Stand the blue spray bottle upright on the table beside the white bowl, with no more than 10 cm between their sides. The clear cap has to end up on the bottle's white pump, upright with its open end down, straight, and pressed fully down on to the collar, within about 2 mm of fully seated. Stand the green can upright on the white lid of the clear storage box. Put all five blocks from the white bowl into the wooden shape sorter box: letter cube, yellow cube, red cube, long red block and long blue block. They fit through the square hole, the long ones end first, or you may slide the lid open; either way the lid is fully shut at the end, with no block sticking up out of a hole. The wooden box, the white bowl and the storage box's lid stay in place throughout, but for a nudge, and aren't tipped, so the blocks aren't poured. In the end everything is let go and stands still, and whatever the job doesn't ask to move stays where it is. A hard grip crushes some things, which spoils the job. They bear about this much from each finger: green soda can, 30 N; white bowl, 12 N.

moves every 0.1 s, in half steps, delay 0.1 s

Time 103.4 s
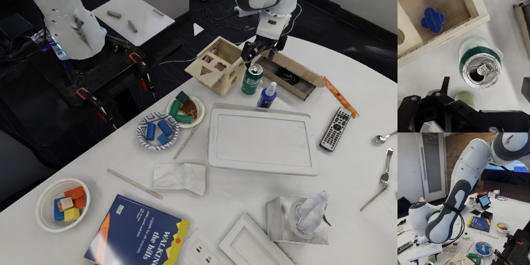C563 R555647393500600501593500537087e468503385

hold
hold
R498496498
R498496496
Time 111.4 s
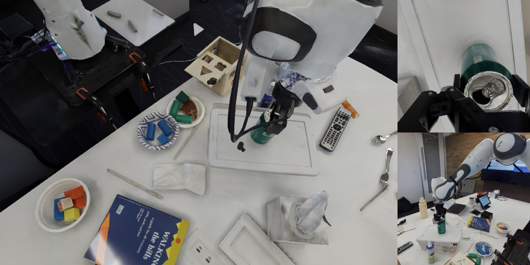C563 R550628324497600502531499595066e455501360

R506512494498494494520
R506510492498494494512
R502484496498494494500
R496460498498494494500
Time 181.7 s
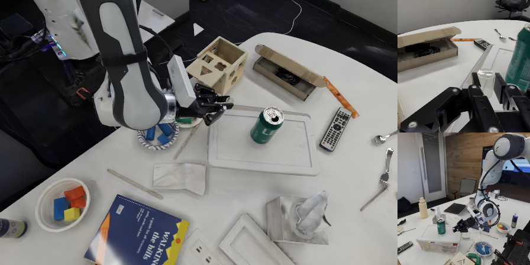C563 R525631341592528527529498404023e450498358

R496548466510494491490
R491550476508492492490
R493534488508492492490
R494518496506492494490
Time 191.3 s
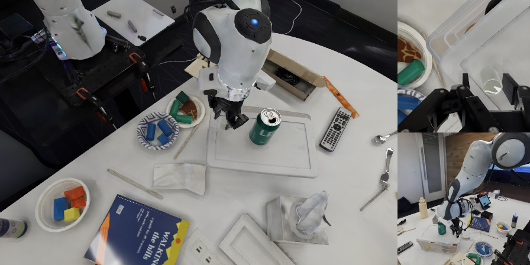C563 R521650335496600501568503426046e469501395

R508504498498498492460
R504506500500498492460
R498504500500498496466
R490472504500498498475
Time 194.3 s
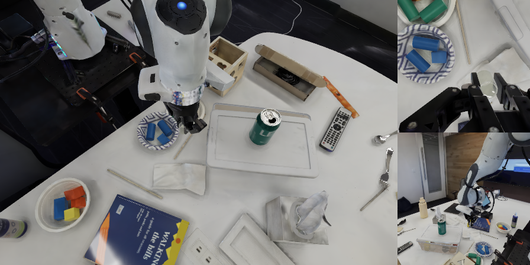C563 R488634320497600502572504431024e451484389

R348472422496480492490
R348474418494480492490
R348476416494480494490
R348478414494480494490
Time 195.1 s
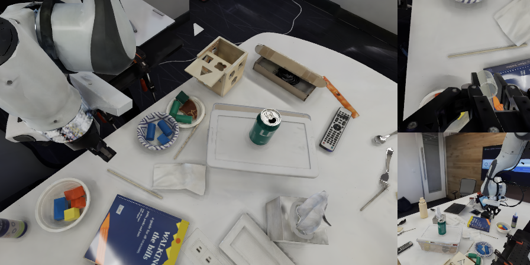C563 R439629299499600504581503442024e433477374

R345486400494480498490
R345488396494480498490
R347494396496480498490
R345500396498480500490
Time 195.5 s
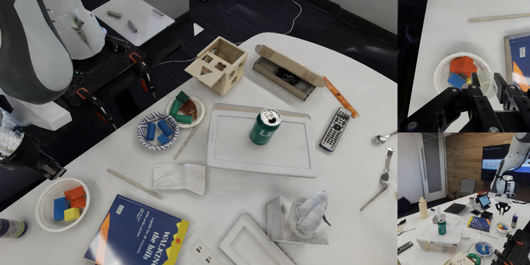C563 R415627287500600502585501448024e426478367

R343508396498480502490
R343516394498480502490
R343520392500480502490
R351524395500482500490
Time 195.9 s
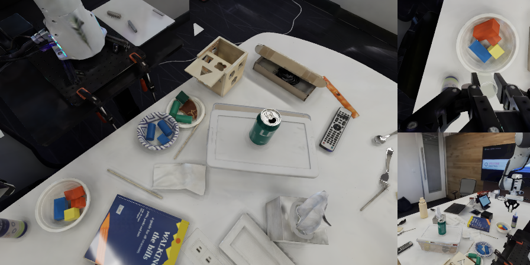C563 R390625276500600501589500454024e420481358

R359526399500482500490
R390526413498484500490
R417528428498486500490
R457526446498490498490
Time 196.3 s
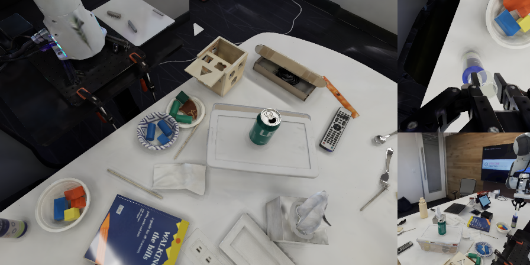C563 R369625266499600502591502459024e415487348

R484524457498492498490
R498520466498494498490
R503518470498494498490
R501516474496494498490
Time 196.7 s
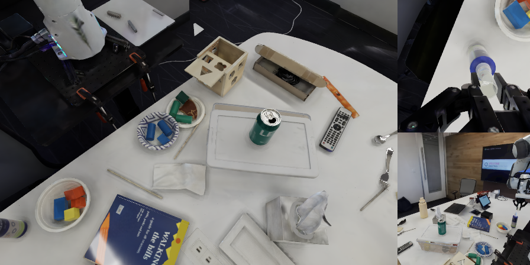C563 R365626263499600503592502461024e414490344

R499514476496496498490
R497514480
R495510486
R496506492
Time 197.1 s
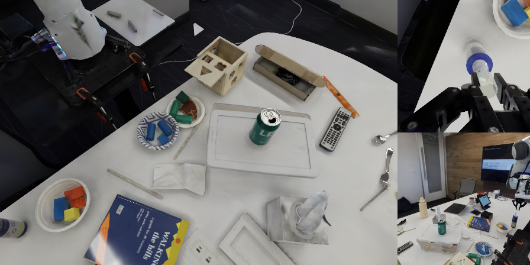C563 R365628261500600502593501462024e414492343

R498502496
hold
hold
hold
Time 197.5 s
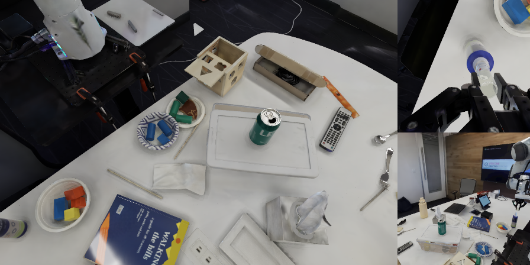C563 R365629260500600501593501463024e414493342

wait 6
R502504498
R502512492
R504518496
R502524500
R498522500
R494518500
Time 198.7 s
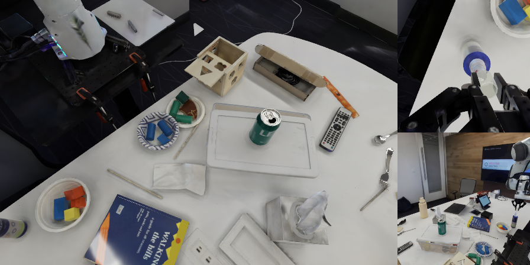C563 R367630260501600501593500462024e414493341

R494514500
R494512498
R494510500
R496506500
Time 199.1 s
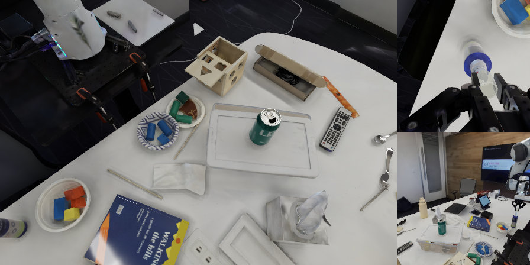C563 R366631260500600501593500462024e414494341

R498504500
hold
hold
hold
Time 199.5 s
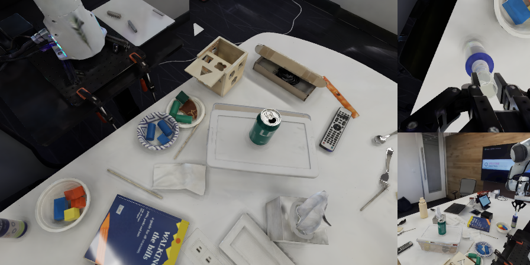C563 R366632260499600501593501463024e414495340

hold
R500498496
R500498492
R500498492
R500498492
R500506494
R500512496
R498518496
R496522496
R496516496
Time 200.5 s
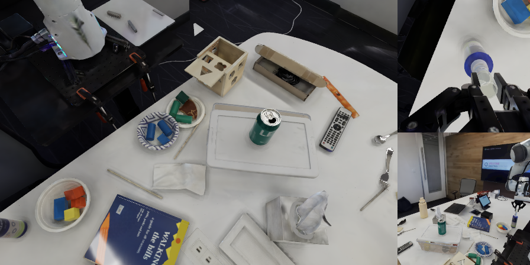C563 R366633259500600501593500463024e414495340

R496512496
R498506496
R498502496
hold
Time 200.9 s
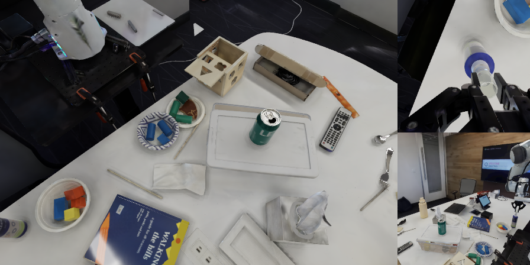C563 R366635259500600501593501463024e414496339

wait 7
R500506500
R500514500
R500522500
R500526500
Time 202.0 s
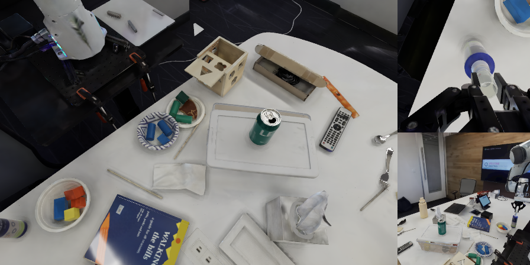C563 R366636259500600501593500463024e414497338

R500528500
R500528500
R500528500
R500528500
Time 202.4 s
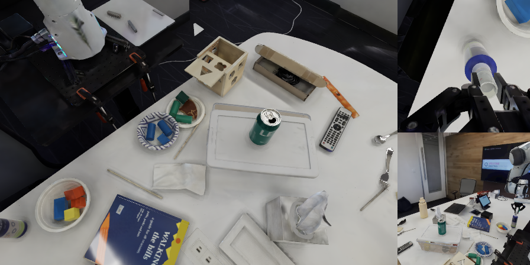C563 R366639259500600501593500463024e414499337

R500522500
R500516500
R502512502
R502512502
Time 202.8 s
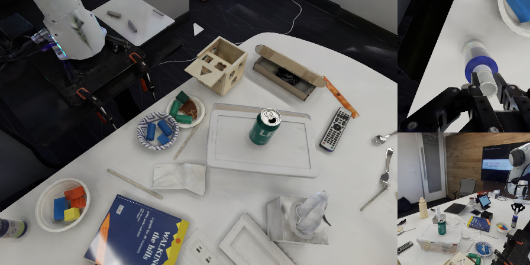C563 R365641259500600501593500463024e413500336

R502512502
R502512504
R502512504
R502512504
R502512504
R500512504
R500512504
R500512504
R500512504
R502512504502500500524
R502512504502500500524
R502512504502500500524
R498506502500500500517
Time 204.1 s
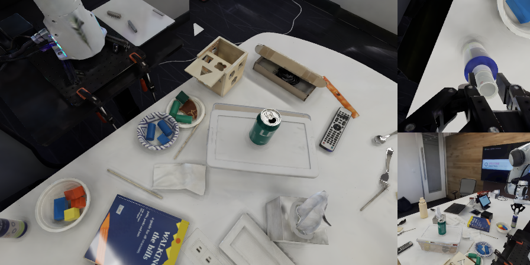C563 R366641259500600501593500463031e413501335

R498466504498500500508
R500430510
R500406506
R500392506
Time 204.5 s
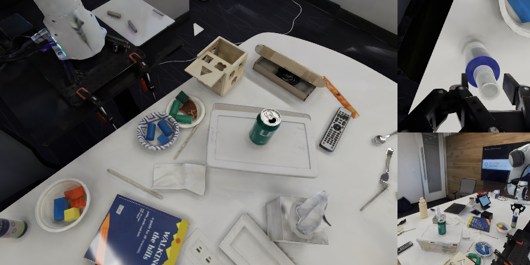C563 R365641258500600500593500462048e413501335

R507412516
R511440527506500498500
R512466533508502498500
R512480537510502500500
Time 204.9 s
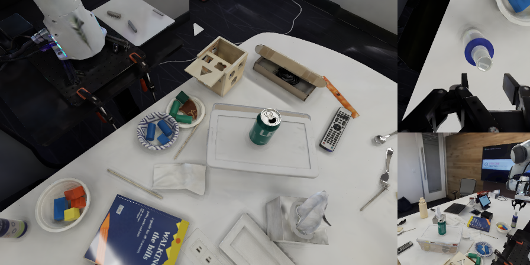C563 R364631255500600497593499464048e413496339

R510484535510502500500
R510482533510502500500
R509480524506504498500
R507482516
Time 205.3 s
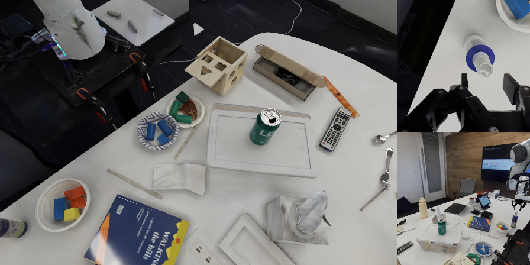C563 R365630258499600500593501464048e414495340

R504488510
R500494504
R500500500
R500504498
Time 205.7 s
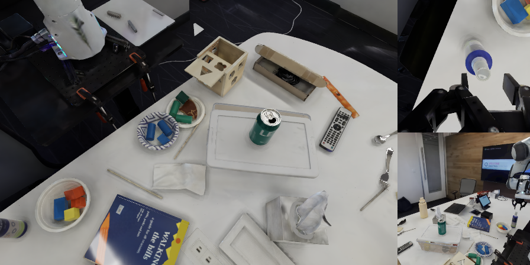C563 R365628260500600501593500463048e414493342

R498504496
R498504496
R498504496
R498504496
R498504496
R498504496
R498504496
R526502507500488504500
R551502521500478506500
R594504537500458510491
R624502548497444514491
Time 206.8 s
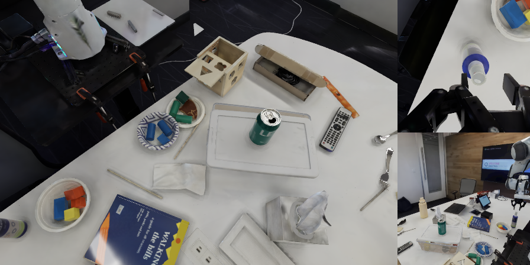C563 R369629261499600503595502468047e416492343

R638516553495428516494
R635532555495420516500
R612574548495428514500
R586606540496440510500
